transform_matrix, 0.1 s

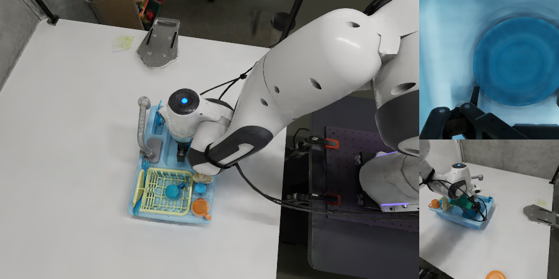R 641 -46 55, 10 1 -99, -5 100 0, 88. Camera 513 174 829, 5 -31 -95, -99 -15 0
matrix: -0.994 -0.050 0.101 0.641 -0.049 0.999 0.009 -0.046 -0.101 0.004 -0.995 0.055; gripper: 0.088

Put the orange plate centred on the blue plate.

matrix: -0.994 -0.049 0.100 0.640 -0.049 0.999 0.008 -0.046 -0.100 0.003 -0.995 0.057
